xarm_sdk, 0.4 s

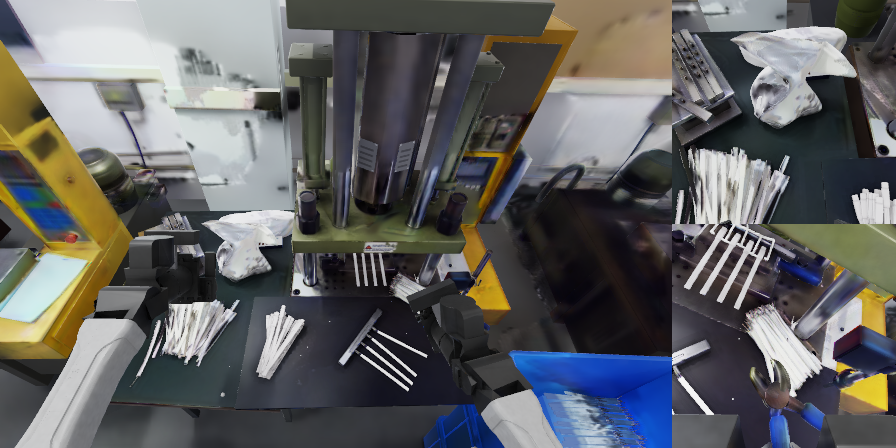R 272 -270 237, 79 -4 -61, 23 -90 36, 11. L 342 275 285, 74 -1 -67, -1 -100 1, 74. Camera -47 -7 909, 69 -4 -72, -2 -100 3
right.set_servo_cartesian([272.5, -269.6, 237.1, 149.4, -44.7, 36.9])
right.set_gripper_position(126)
left.set_servo_cartesian([342.3, 275.0, 284.9, 179.5, -47.9, -0.2])
left.set_gripper_position(850)

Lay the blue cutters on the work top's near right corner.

right.set_servo_cartesian([258.9, -306.4, 207.9, 147.1, -47.8, 17.4])
right.set_gripper_position(0)
left.set_servo_cartesian([342.2, 275.0, 284.7, 179.5, -47.8, -0.2])
